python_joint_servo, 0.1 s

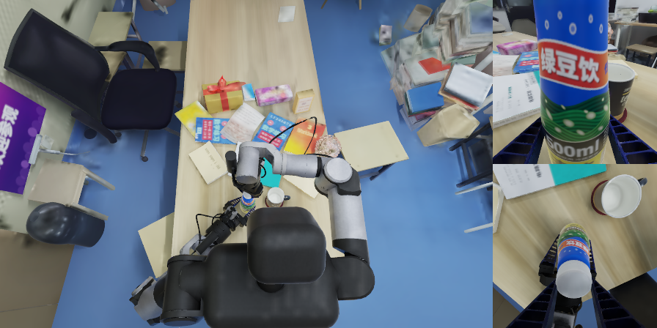R joints -97 -27 68 -88 -92 90 25, 319 46 239, 0 0 -100, -51 -86 0, 41. L joints 7 38 -40 -102 10 -15 84, 320 45 101, 71 -69 -14, -69 -72 0, 68. Camera 13 42 1261, 39 1 -92, -3 -100 -2
right.servo_j([-1.697, -0.465, 1.193, -1.539, -1.598, 1.574, 0.434])
right.gripper.move(0.041)
left.servo_j([0.123, 0.655, -0.698, -1.781, 0.182, -0.260, 1.462])
left.gripper.move(0.068)

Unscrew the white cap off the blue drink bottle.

right.servo_j([-1.720, -0.432, 1.189, -1.490, -1.611, 1.606, 0.033])
right.gripper.move(0.000)
left.servo_j([0.123, 0.655, -0.698, -1.784, 0.182, -0.260, 1.463])
left.gripper.move(0.028)
